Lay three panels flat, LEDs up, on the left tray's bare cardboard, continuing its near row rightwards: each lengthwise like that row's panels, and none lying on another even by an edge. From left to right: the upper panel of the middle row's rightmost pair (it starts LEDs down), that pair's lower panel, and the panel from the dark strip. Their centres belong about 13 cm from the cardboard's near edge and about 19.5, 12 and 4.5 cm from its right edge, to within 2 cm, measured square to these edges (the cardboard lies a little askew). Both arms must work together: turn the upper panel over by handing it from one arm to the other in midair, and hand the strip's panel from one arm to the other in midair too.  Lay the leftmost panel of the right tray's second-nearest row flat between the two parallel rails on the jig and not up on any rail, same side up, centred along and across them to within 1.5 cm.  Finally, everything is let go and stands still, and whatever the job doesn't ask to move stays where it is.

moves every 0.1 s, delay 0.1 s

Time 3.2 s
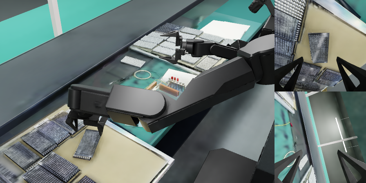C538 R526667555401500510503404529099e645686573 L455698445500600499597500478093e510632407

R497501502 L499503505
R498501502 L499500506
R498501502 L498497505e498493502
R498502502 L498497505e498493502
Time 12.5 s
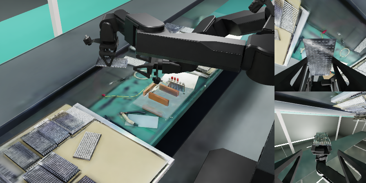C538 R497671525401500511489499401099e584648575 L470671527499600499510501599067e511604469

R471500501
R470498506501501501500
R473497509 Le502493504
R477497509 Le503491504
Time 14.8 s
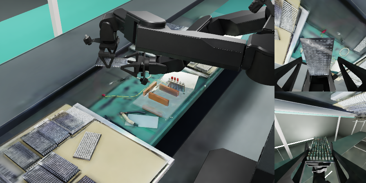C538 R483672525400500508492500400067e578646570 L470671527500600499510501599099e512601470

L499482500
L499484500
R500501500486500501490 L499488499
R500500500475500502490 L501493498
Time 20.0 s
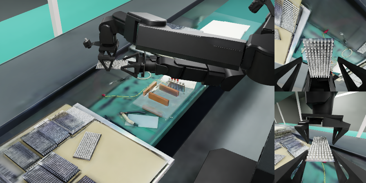C538 R483671525400500509509502600067e603690538 L470674525501600496510504599096e513602472

R500501498 L500500503501500500490
R501504499 L499500502
R501504499
R501503499
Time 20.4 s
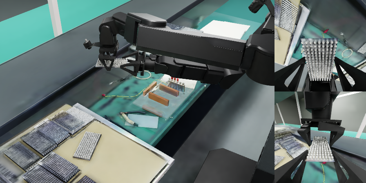C538 R483670525400499508508501600067e602689541 L470675526501600496510504599081e513603472

R501503500 L500501501500499500475
R501503501 L500502501500499500475
L501502501500500500486
Re499498506 L501501501500500500489
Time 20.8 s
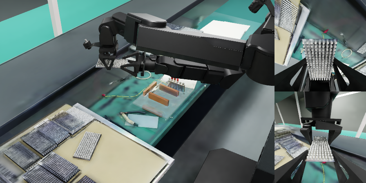C538 R483671525400500509509501600067e602689541 L470675526501600497509503600067e513603472

Re498498505 L501500501500500500489
R499499498 L500498501500500500489
R499497500 L500497501
R499497499 L499497501
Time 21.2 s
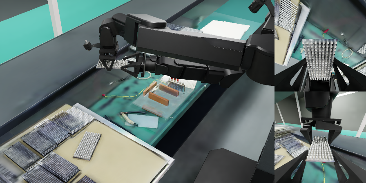C538 R483672525400500508508501600067e603689542 L470676526502600496509504600067e513604473

R500498500500500500533 L499497501
R500497500500500500533 L499498501
R500497499500500501525 L499498501
R501498499500500501505 L498498499
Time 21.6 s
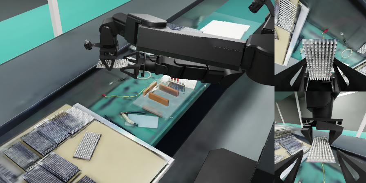C538 R483672525400500508508501600096e603689543 L471676526502600496510503599067e513604473

R516500498e511504508 L498499498
R531501497499500499500e523509511 L499500498
R527500498 L499500498
R526504508498501496500 L499500498
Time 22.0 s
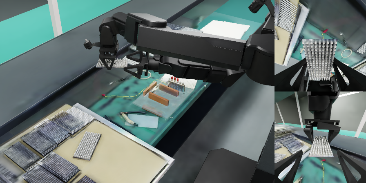C538 R488671525400500509509500600098e605689545 L470675527502600497509503599067e513603473

R527503516497503492500
R531497521498503493500
R528501527497505491500 L497501490
R523500535496507489500 L494503481
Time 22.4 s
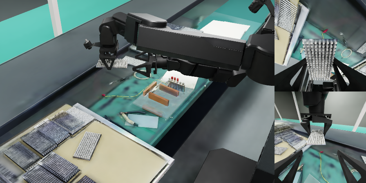C538 R497673529402514511511502599098e612691549 L470675526502600497510503599067e513603472

R516497531497505492500 L493503479
R516497531498505492500 L491503473
R517499533496506489500 L493504470
R514494532497506492500 L493504470
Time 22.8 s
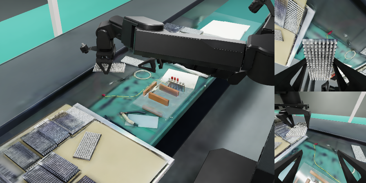C538 R504677539407532517519503598098e616691553 L467677518501600496509504599067e510603465

R514492533498505493500 L493504467501502500490
R516496533497505490500 L496504468501504500490e490504461
R516496533498506491500 L499504469501503499490
R514494533498506492500 L501508468501503498490
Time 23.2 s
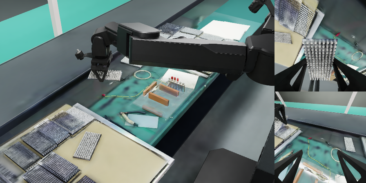C538 R510678550414547521526504597098e617689559 L463677505499600496511504599067e506603452

R516496531496505491500 L505513466500505498490
R515496530497505492500 L506512468499505498490
R516496532497506491500 L506512465499505499490
R517499529496505490500 L506512463499506500490
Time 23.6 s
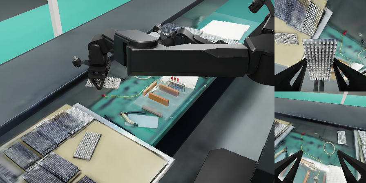C538 R516679560424561523532504595098e618686565 L463678493501600498516502599067e505603438

R515497528497505492500 L507512465500506499490
R517499529496505491500 L506512463499506499490
R518501528495504489500 L507512463499507499490
R516501529496505491500 L508512466499505499490
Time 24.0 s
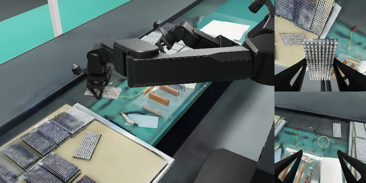C538 R522680568436573522537504593098e619682571 L464680481500600498524501597067e505603425

R517502529496505490500 L507511464499505499490
R519507527494505488500e508479527 L508511463499507499490
R516506528495505490500e509471535 L508511465499505499490
R518506531498504488500 L506511463499504500490
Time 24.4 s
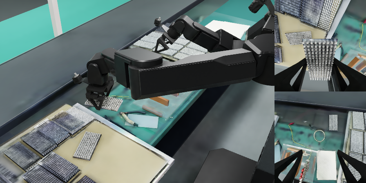C538 R528681576447583518542507590098e621676578 L466683467501600498532501595067e507603413

R520509525495504486500 L507510464500506500490
R518509523497503488500e509457535 L508510466500505499490
R519507527498504488500 L506510462499504499490
R520510523495504487500 L506510463499506499490
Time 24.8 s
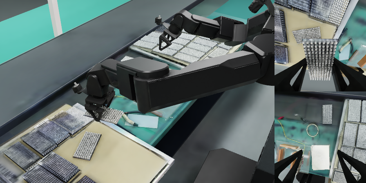C538 R535683583462592512546507588098e624660593 L467685455500600499538501592067e510603401

R518510522496503489500 L507510465499505499490
R520508525496504489500 L507510463499504499490
R522510522493505487500e508467517 L507510463500505499490
R520508523496504489500e506469515 L507510465500504499490e514506473
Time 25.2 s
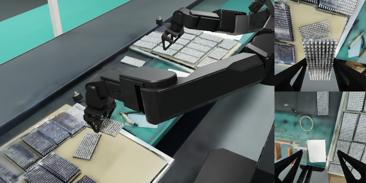C538 R542686588477597503549509587098e626650600 L468687442500600499546501589067e514603392

R519506526496505489500 L506510463499504500490e515507473
R522509523494505488500 L508511464500505499490
R519510522495504489500 L506508468501504499490
R520508525495504489500e503472509 L505508465500503499490
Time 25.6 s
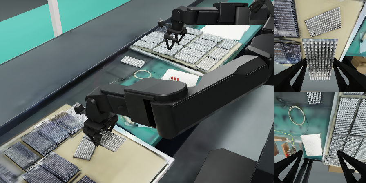C538 R548689594492600496553508584098e628639604 L470690429500600499553501585067e520604383

R522508524494505487500e500469508 L505510461499505500490
R520506526497505489500 L504510461499503500490
R520513524495505490500 L505518462499501499490
R519520519494505490500e496488502 L503523471
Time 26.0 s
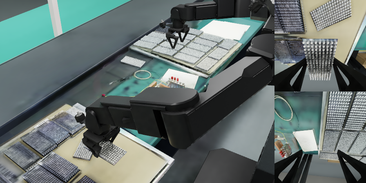C538 R555691600506599487556508582098e627630606 L471692418499600501559500580067e524604376

R519521521496505489500e494488501 L504524475498501499490
R513511519498504493500 L503518479
R507510513499503497500 L503515485
R505513505 L503514490
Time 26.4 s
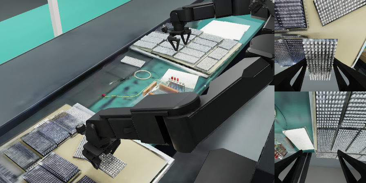C538 R560697605516597481560506580098e625627607 L471698412499600501561500579067e525606375

R504515502e493493499 L504514493
R505516500e491491499 L503513495
R505511506502501497500 L503512495
R499505506 L503512496
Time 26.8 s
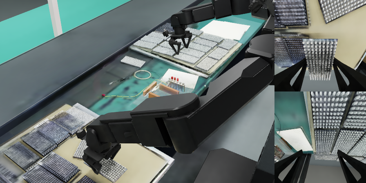C538 R562702605518596479560506579098e624625606 L471701409499600500560501580067e525607375

R500508503 L503512499
R501510500e491493498 L503511500
R501509499e490490498 L503509499
R501503503 L503507498
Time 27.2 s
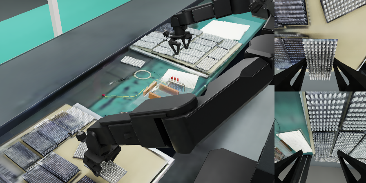C538 R563705606517596479562506578098e623624606 L471703409499600500560501580067e524608376

R496499502 L502506498
R497501500 L503505499
R497502499 L503505500
R497502499 L503504500
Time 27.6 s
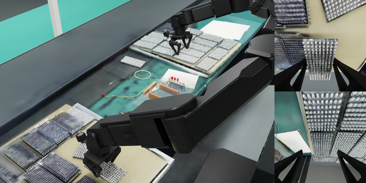C538 R563705607517596480562505578098e622622606 L471704409499600500560501580067e524608376

R498501499 L501502501
hold
hold
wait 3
R500505500500500500488 L501509499
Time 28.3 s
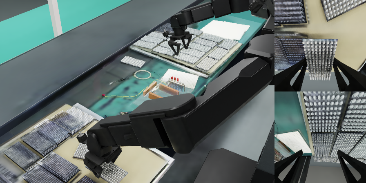C538 R562705607517596480562505578098e621623606 L472705409500600500561501580067e523608377

R500508500500500499488 L502517499499500499490
R501507499499500499493 L503515499
R502510498 L500512500
R503511498e493496498 L498510500
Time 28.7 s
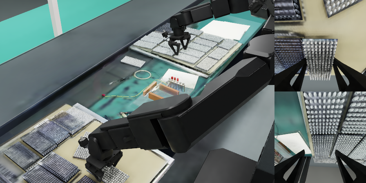C538 R561706608517597480561505579086e620623606 L473710409501600499561501580067e522610379

R502510498e492494498 L500510498
R502506501 L501508499
R496502503 L499507500
R498503502 L500507500
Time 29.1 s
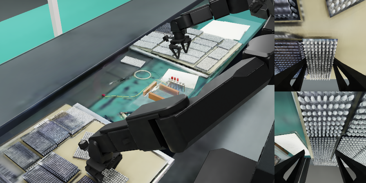C538 R562711607518596479562506579086e618623605 L472713409500600499560501580067e521612380

R499506500 L500504500
R500507500
R501509499e493499498
R502508498e494498498
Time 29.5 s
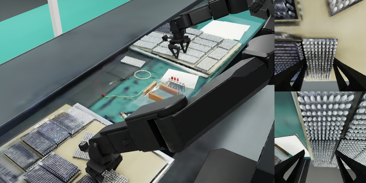C538 R561712607517596479562506578086e617623605 L472715408501600499560501580067e520613381

R502503500
R497496502
R498497502
R498497501
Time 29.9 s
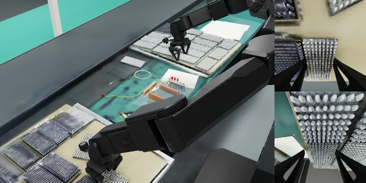C538 R562714607518596478562506578086e616623604 L472715408501600499560501580067e520613381

R499498501
R499498501
hold
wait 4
R500499500500500500470 L500499500500500500514
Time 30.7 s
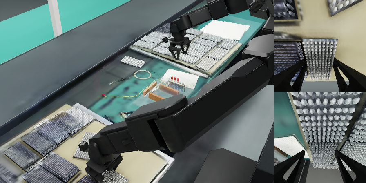C538 R562713607518596479562506578086e616623604 L472715408501600499560501580067e520613381

R500499500500500500470 L500498500500500500507
R500499499500500500482 L500499500500500500505
R501500499500500500488
R500500499500500500488 L500486501
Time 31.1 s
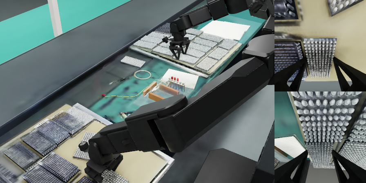C538 R562713607518596479562506578068e616623604 L472715408501600499560501580075e520612381

R501500500500500500488 L500473501
R501484500 L495459507501501502516
R500467500e507476504 L494455508501500502516
R492451490e506466504 L489458520502507501513
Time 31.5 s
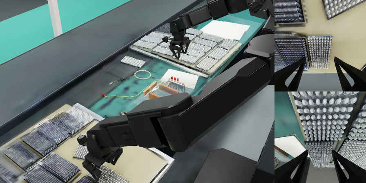C538 R561711606518596479562505578068e616621605 L472705409502600497560502580084e522609379

R492446484501499502490 L486464529503514501500
R490467470 L486478524502514502500e495500506
R488488461500497500490 L486488521501513502500e493504509
R486499458 L491497515500512500500
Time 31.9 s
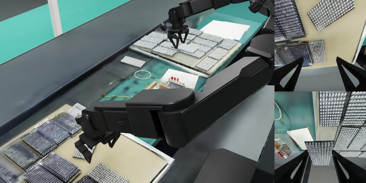C538 R558693602516597482563504577068e617610605 L468693418500600499573500568092e522606379

R487500464498496500490 L494500506499507500500
R485499463498495501490 L494500508500507500500
R485498465e481499492 L493500509500510500500
R482498458500497501490e476500489 L491500513500511501500
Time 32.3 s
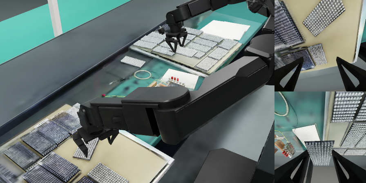C538 R554693591517597483563503577068e611610603 L466693421501600499582500557092e520607382

R485498465500495500490 L493500510500508501500
R486497467500496501490 L493499508500508501500
R485497469 L492499508500510501500
R482496459 L491500513500511500500
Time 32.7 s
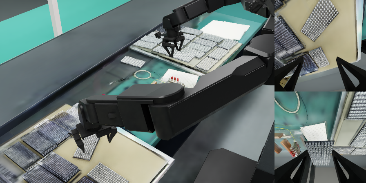C538 R549693581517597485562501578068e604610600 L464693425501600499589500545092e517607386

R484498463498496501490 L492499510500507501500
R486498465499496501490 L491499509499507501500
R487500466 L492499508499510501500
R484499457e478514485 L489498513500512501500
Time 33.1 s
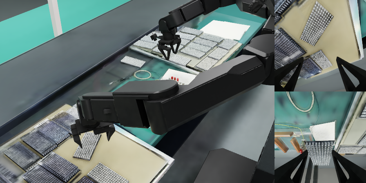C538 R542692570516598487562500579068e597611596 L462694429501600499595499532092e515608391

R487501462498497500490e482514487 L493498511501508501500
R489503466 L491498508500507501500
R489501466500499500490 L492498508500510501500
R484500460 L489498513500511501500
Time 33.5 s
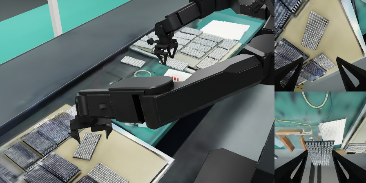C538 R538691559517598488561499579068e590614591 L460694433501600499598499518092e512608396

R487501463498497501490 L493498512500508501500
R490504467 L491498509499507501500e496504511
R490505468 L491498509500510501500
R487506463 L490500515502510501500
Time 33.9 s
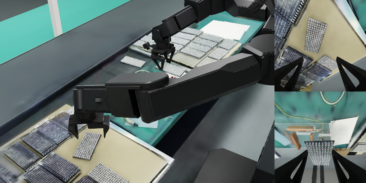C538 R533691547516598489559500580068e583616584 L458694437501600498600499503092e510609401

R489504465 L495501511500507500500
R490508468 L494505509500507500500
R491512473 L494508508500509500500
R491514473 L494508512500508500500
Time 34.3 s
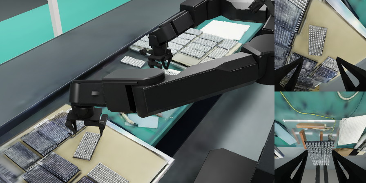C538 R529693536515598489559500581068e576619577 L455695441500600499599500489092e508610407

R492511469 L495506512500508500500
R495506482 L497504506501504500500
R497509493 L498508502
R498513498 L499512500500501500500
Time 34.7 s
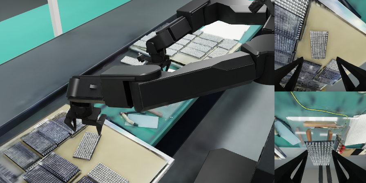C538 R527696528516598488558500581068e572623571 L454697445500600499598500480092e506612413

R500516497 L500514500
R500514496 L500511504
R499511495 L500509503500501499500
R498510495 L499508501
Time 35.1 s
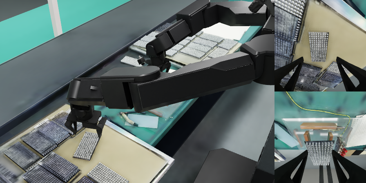C538 R527700528517598487559500580068e573626571 L454701445500600499598500479092e506614415

R499510495 L499508501500501500500
R499511496 L500509501
R499509496 L501508501
R499506496 L501505501
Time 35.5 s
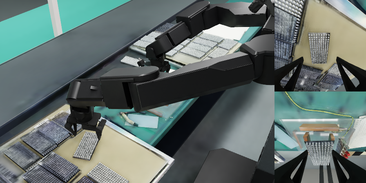C538 R527703528516598487559501580068e573628570 L453703445500600499597499478092e505615417

R499504496 L501502501
R499503497
R499503497
R500503497
